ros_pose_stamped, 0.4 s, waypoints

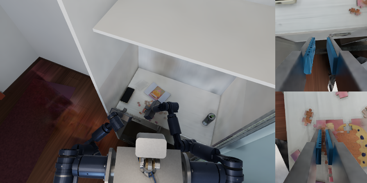R 495 7 26, 24 42 -88, 88 -47 2, 6. L 445 169 70, 43 -21 -88, -43 -90 1, 17. Camera -83 37 1326, 51 3 -86, 5 -100 -1
right_pose: {position: {x: 0.4946, y: 0.0075, z: 0.0257}, orientation: {x: -0.829, y: -0.502, z: -0.216, w: 0.120}}
right_gripper: {position: 0.0064}
left_pose: {position: {x: 0.4448, y: 0.1694, z: 0.0699}, orientation: {x: 0.945, y: -0.213, z: 0.241, w: 0.057}}
left_gripper: {position: 0.0170}

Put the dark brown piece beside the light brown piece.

right_pose: {position: {x: 0.4940, y: 0.0061, z: 0.0226}, orientation: {x: -0.823, y: -0.511, z: -0.209, w: 0.131}}
right_gripper: {position: 0.0000}
left_pose: {position: {x: 0.4449, y: 0.1694, z: 0.0701}, orientation: {x: 0.945, y: -0.212, z: 0.240, w: 0.057}}
left_gripper: {position: 0.0155}
